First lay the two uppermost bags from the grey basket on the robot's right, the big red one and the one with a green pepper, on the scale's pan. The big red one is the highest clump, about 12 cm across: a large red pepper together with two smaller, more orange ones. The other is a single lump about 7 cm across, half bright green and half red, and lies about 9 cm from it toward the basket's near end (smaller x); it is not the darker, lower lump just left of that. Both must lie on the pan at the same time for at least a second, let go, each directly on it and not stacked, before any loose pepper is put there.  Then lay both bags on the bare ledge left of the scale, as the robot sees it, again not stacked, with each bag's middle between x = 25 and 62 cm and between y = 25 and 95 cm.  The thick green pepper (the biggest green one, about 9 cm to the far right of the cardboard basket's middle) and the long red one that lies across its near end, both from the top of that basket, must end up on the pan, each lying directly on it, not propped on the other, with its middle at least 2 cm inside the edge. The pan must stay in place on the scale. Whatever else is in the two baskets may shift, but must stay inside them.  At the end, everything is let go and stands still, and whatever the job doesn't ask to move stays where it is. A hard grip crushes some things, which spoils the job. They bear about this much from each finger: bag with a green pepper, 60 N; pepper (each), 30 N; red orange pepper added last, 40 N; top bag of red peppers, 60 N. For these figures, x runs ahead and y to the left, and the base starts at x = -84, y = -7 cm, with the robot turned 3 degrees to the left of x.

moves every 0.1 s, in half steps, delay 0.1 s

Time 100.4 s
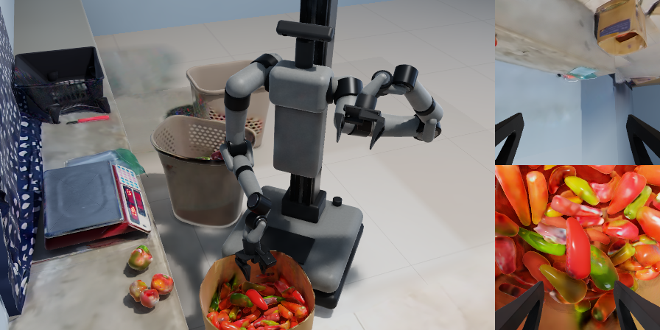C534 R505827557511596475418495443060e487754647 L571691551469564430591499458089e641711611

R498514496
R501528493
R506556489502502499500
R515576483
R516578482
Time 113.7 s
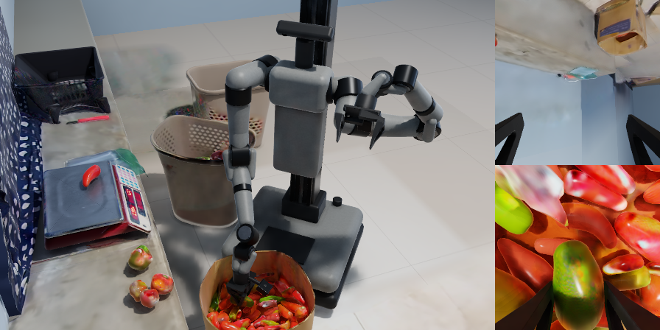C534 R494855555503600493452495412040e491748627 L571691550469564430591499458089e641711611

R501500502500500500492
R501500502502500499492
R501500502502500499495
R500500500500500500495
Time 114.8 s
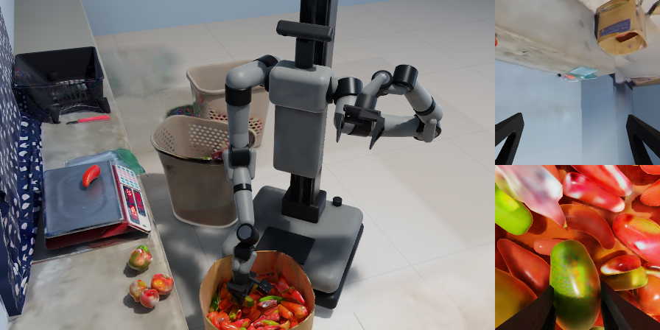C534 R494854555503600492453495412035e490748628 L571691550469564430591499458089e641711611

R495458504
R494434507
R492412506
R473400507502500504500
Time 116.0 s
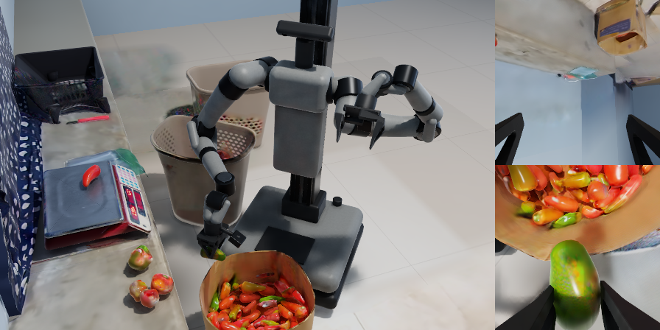C534 R468800559497600495456494410035e456732647 L571691550469564430591499458089e641711611

R402392515499500507500
R409394515
R409396515500500504500e448404522
R407398515499502507500e453398522
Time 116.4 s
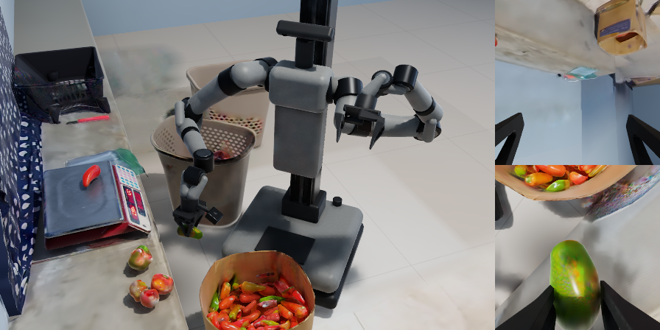C534 R450779562495600494456493411035e445718653 L571691550469564430591499458089e641711611

R400392510497504508500
R396396507496506506500
R399406512499506503500
R392420517501508502500e485424517
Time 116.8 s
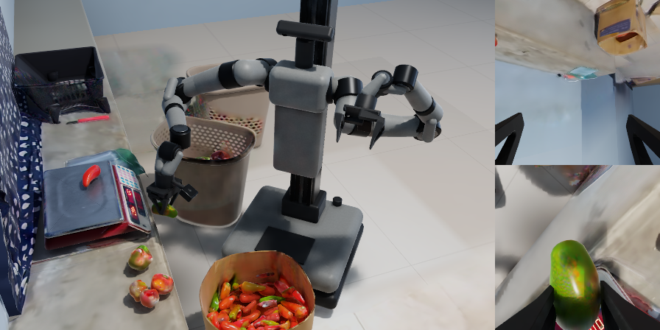C534 R431758564492599492453490412035e439702657 L571691550469564430591499458089e641711611

R385424516498508501500e489430511
R376426511496508502500
R371434509496510502500
R378460510499510498500
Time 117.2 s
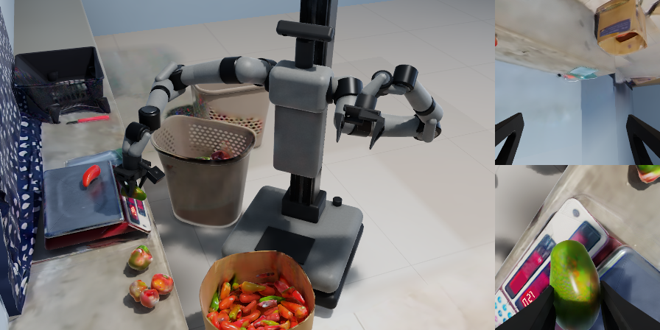C534 R406744568492599493448489415035e437691658 L571691550469564430591499458089e641711611

R382476504499510498500
R406500498499506498500
R426512494498504496500e507500445
R461534490e508498458
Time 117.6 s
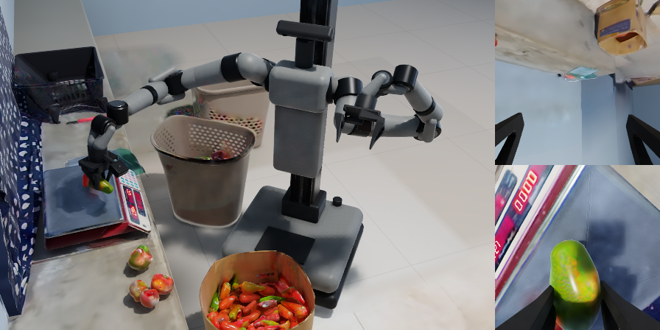C534 R383742571494600494442492419035e437693651 L571691550469564430591499458089e641711611

R477542488
R498538486
R503532492
R500514496
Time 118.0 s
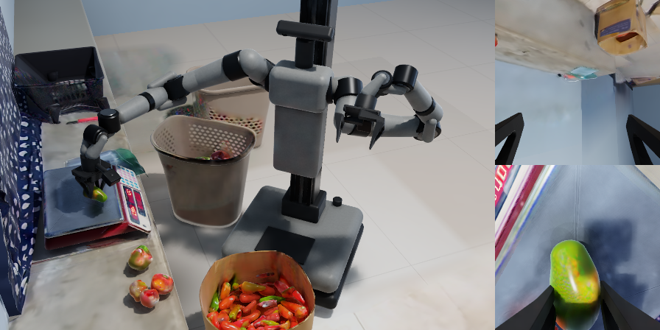C534 R379750570495600493442492419035e438694645 L571691550469564430591499458089e641711611

R500504496
hold
hold
hold
R501500497498500501526
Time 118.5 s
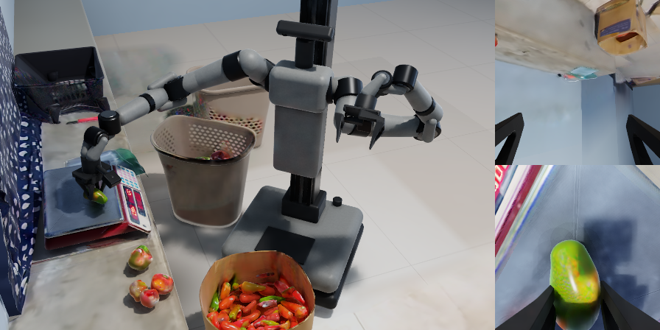C534 R379751570495600493442491419035e439695645 L571691550469564430591499458089e641711611

R502500499500500500526
R501500502500502500516
hold
R501486502e499474503
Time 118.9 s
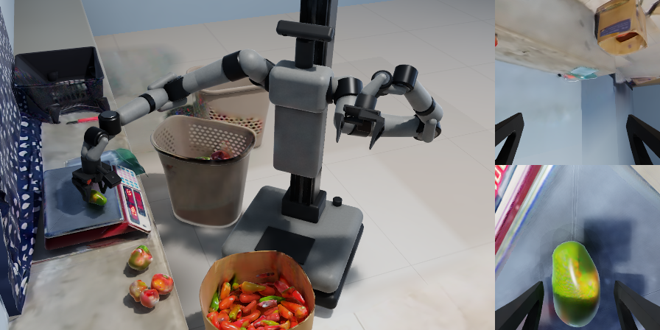C534 R379751569494600493442491419060e439694645 L571691550469564430591499458089e641711611

R500472504e498466505
R494426502
R492394508
R500386506
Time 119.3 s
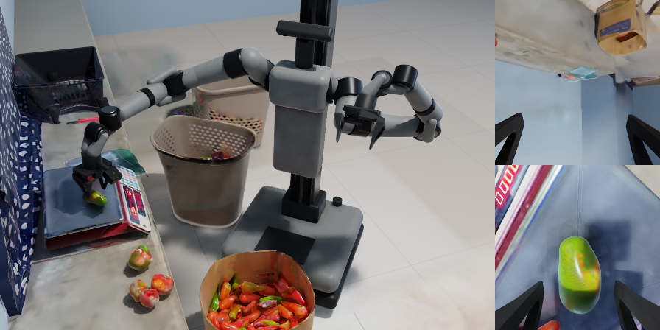C534 R380745570495600494442492419060e438689647 L571691550469564430591499458089e641711611

R501390508
R500418506
R499442503e503458503
R501472502e504470500
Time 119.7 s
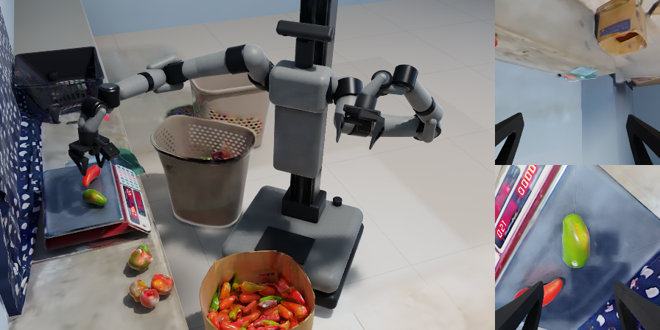C534 R381726571494600493443491419060e438681649 L571691550469564430591499458089e641711611

R498486501
R494492500
R496494502
R496494502
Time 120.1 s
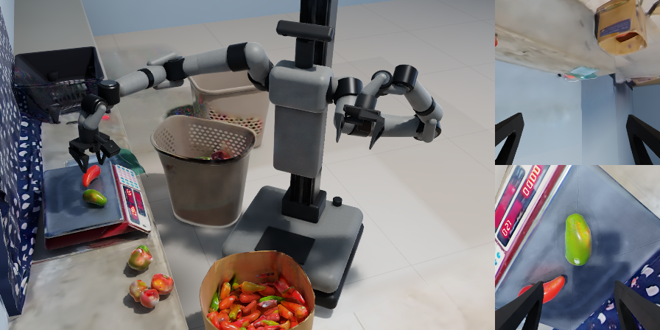C534 R381725571494600494442492419060e438678649 L571691550469564430591499458089e641711611

R497494499
R497494499
R499496498
hold
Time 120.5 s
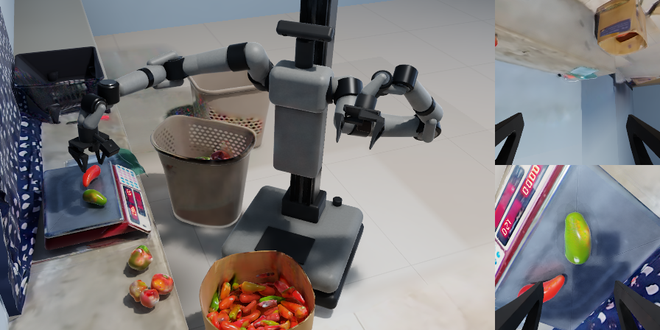C534 R381725571494600494442491419060e438678649 L571691550469564430591499458089e641711611

hold
hold
hold
hold
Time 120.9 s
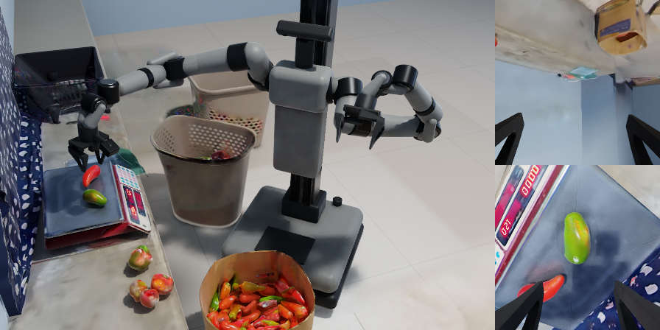C534 R381724571494600493442491419060e438678649 L571691550469564430591499458089e641711611

hold
hold
hold
hold
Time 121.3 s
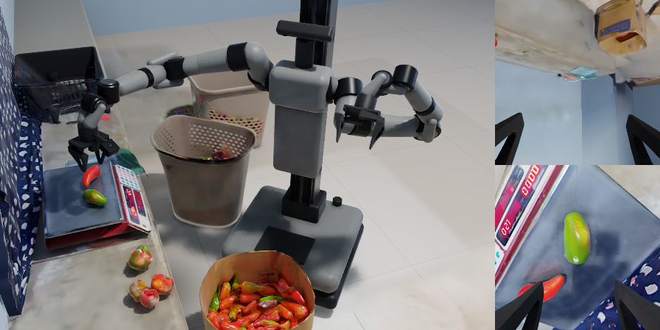C534 R381724571494600493442491419060e438678649 L571691550469564430591499458089e641711611

hold
hold
hold
hold
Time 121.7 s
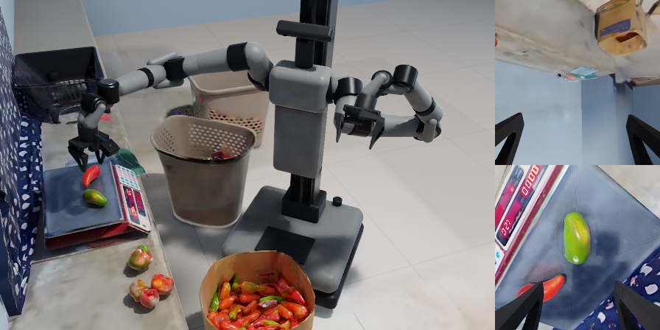C534 R381724571494600493442491419060e438678649 L571691550469564430591499458089e641711611

done
